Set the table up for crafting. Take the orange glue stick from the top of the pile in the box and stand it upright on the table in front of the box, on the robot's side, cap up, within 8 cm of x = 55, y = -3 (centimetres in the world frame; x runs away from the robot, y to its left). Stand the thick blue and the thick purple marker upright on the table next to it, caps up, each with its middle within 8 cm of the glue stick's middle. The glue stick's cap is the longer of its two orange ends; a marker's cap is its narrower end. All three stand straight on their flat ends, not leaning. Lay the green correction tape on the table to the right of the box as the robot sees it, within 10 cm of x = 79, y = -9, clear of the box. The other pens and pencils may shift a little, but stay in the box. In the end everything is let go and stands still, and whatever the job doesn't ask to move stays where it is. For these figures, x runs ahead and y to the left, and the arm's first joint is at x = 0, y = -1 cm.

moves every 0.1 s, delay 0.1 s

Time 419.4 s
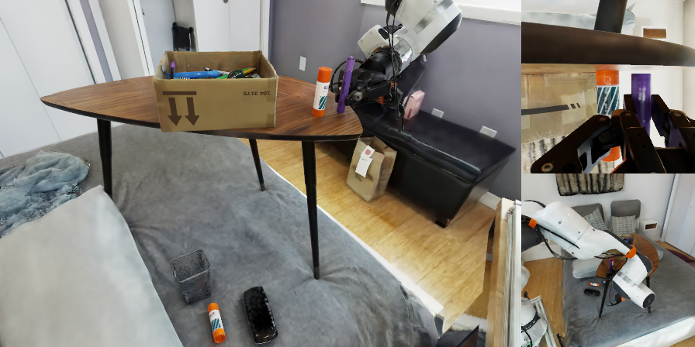C537 R547560401430529434568498427017e625462360

R495501500
R496501499
R497500499
hold
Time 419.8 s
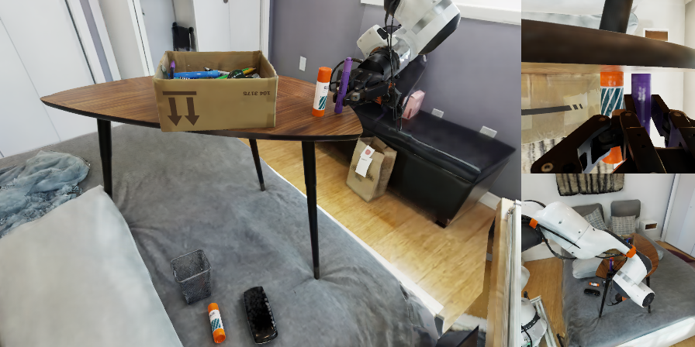C537 R546560401430530435568500427017e625462360

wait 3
R501502500
R501504500
R501504500
R501503500
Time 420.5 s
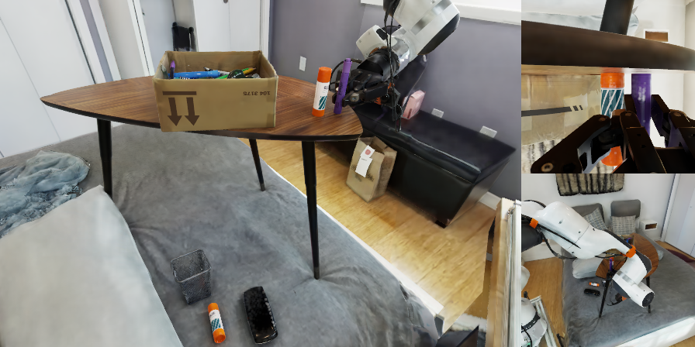C537 R545561401430530435568500427017e625462360

R500502500500500500525
R500502501500500500525
R500502501500500500525
R501502501500500500516
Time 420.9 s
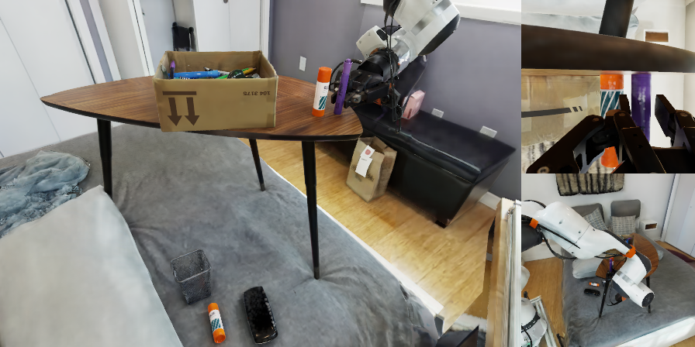C537 R545561401430530435568500427030e625462360

R505499505500500500507
R509497509
R519488518
R527479525
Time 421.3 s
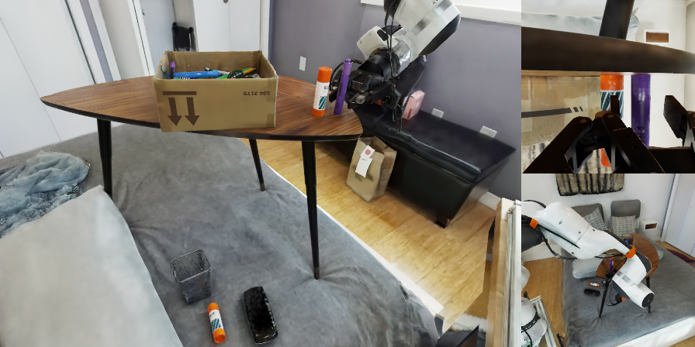C537 R546561402430530436567500426042e625462360

R525454522499498499500
R521434514499497498500
R507429505500491483500
R495431498502487468500
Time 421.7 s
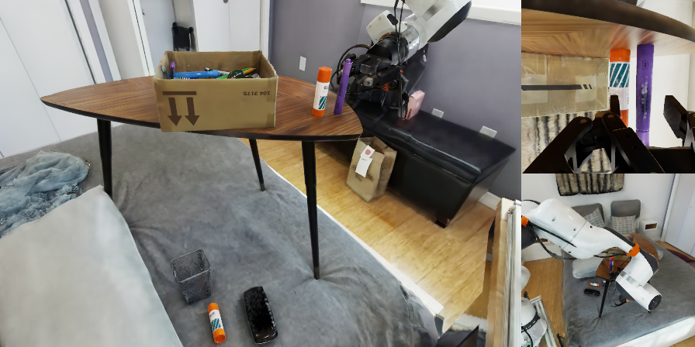C537 R550550409428530437566502425042e627461359

R480447495508486456500
R468462494513487451500
R461480496519491450500
R459494503525496452500
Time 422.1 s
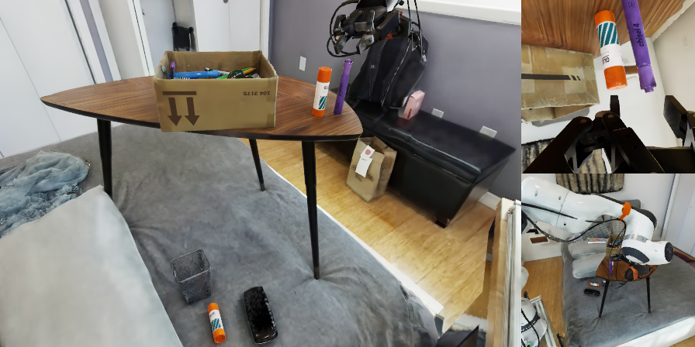C537 R544534406454558433572481434042e624457351

R459502508533502457520
R460504512538505463520
R459502513543509473517
R458499513547512481508
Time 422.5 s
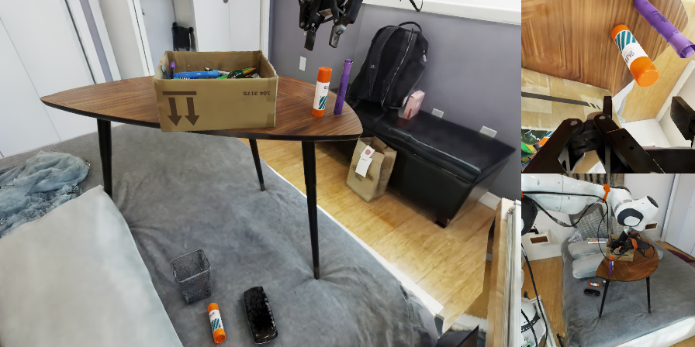C537 R529535405486590458564475427058e617456345

R455497512548514493500
R454497508548514502500
R451501504539511508500
R448503502531509510500
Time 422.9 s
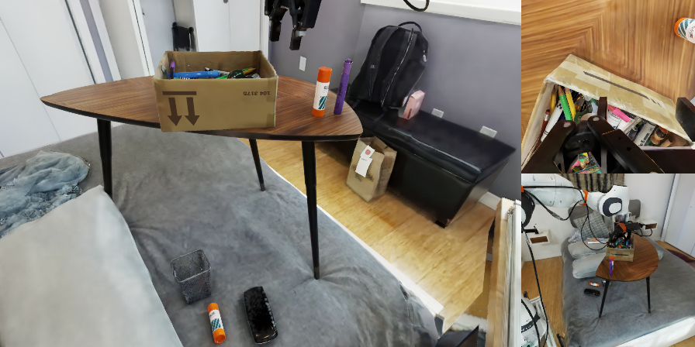C537 R510534408490599506554510417062e614454336

R452506503519506507500
R455508506511505504500
R464508510505504502500
R469506514503504501500
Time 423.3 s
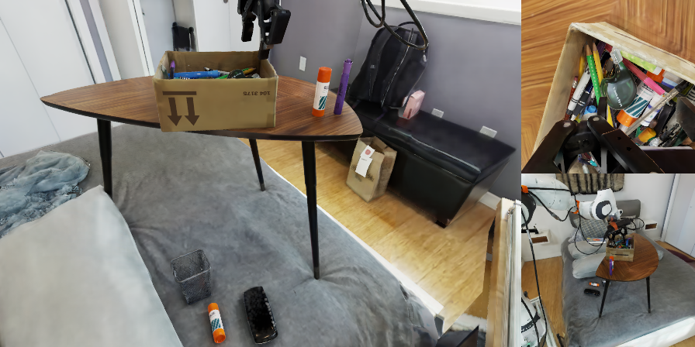C537 R496536405483595525550530419062e612455333

R478502515503504500500
R486500514503504499500
R492498512503504499500
R496497510503503499500
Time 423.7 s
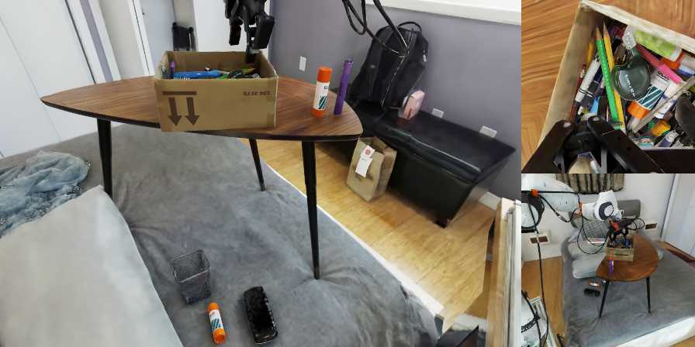C537 R490538406482595525549531419062e608457336

R498497509503503499500
R498497509503503499500
R498499507502503499500
R499500504
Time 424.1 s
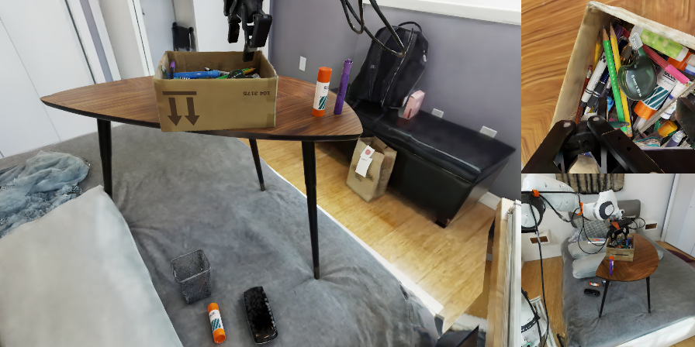C537 R489537407483594528548533419062e607457336

R500501502
hold
hold
R502499499
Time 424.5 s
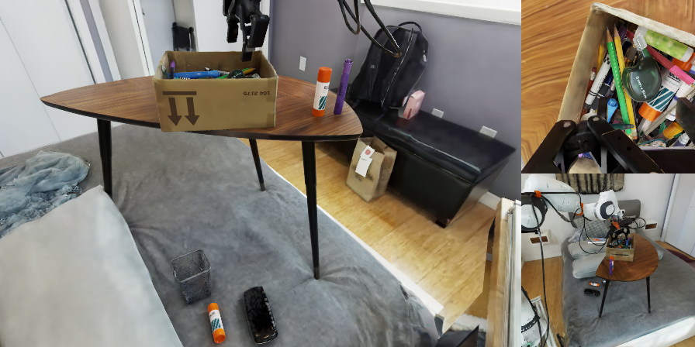C537 R489538408484594528547533418062e606458337

R502499499
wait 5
R501507500
R500513501
R499528504
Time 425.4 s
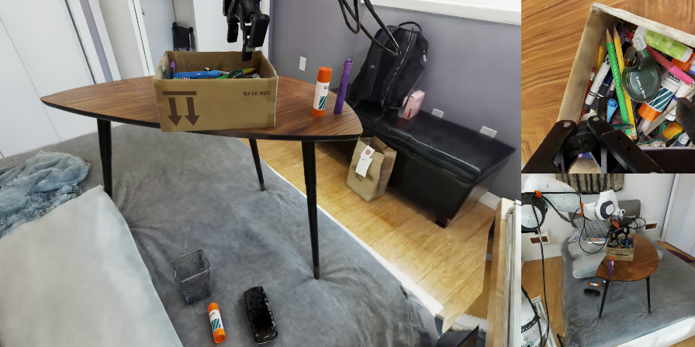C537 R489538408484595528547532418062e606458337

R497541506
R495544507
R494543509
R496533509
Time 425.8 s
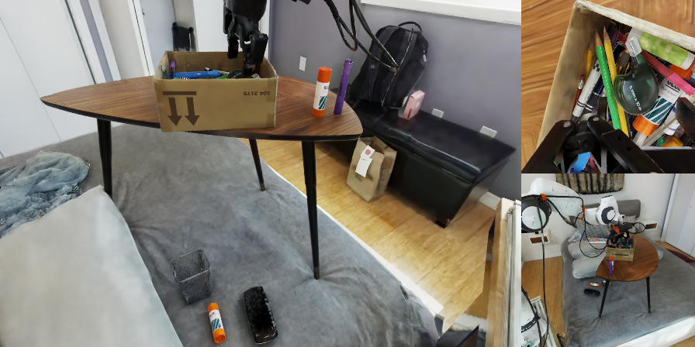C537 R489547408486595527548531418062e604460339

R497523509
R498513507
R499506506
R499503505
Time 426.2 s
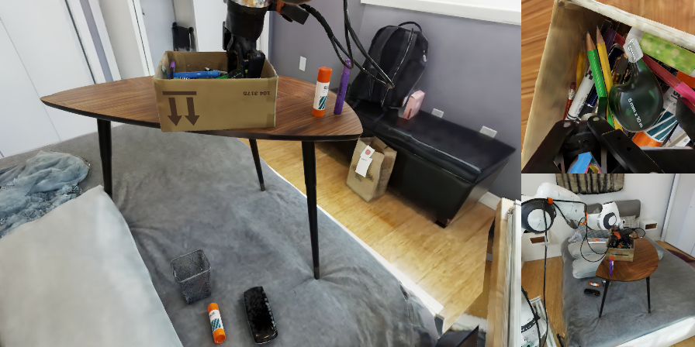C537 R488554409486595527548531418062e601462341

R499502505
R499502505
R500503504
R501503502
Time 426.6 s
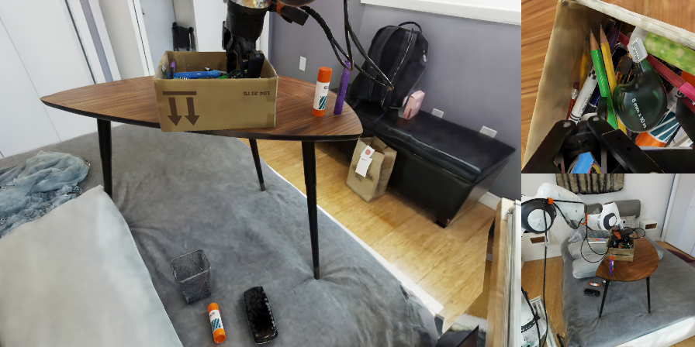C537 R487554410485595528548532418062e601462341

R502503501
R502503500
R502503500
R502503500
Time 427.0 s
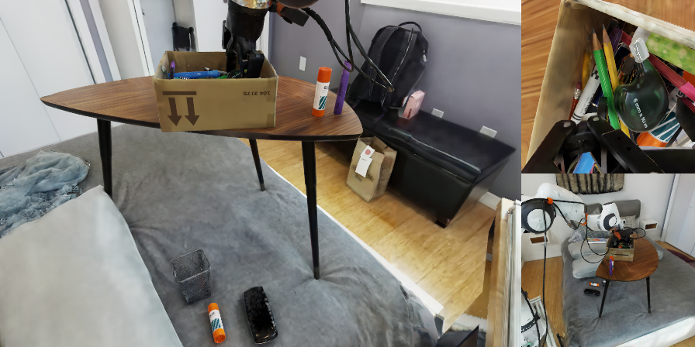C537 R487554411483594528547533418062e601462341

R502503500
R502503500
R502503500
R502503500
R502503500499500499460
R502503500499500499460
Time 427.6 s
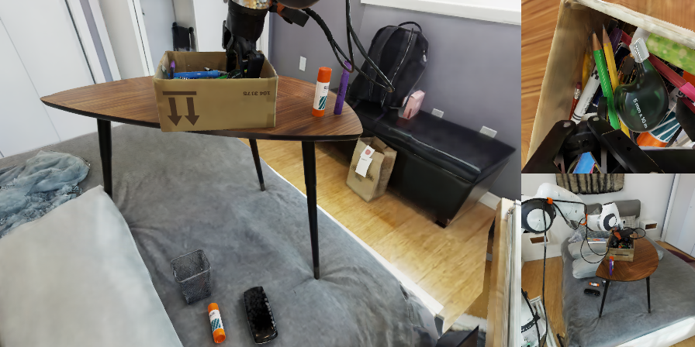C537 R487554411483594528547533418061e602462341

R502503500499500499460
R501504499499500499460
R501505497499500498460
R501504497499500498460
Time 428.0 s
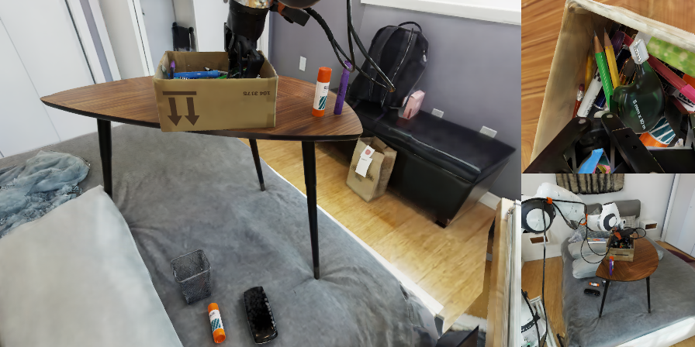C537 R487554411483594529547534418043e602462341

R501504497499500498460
R501504497
R501504497
R501504497
R501504497
R500499497
R499493497
R498480497
R498466497
R497454498
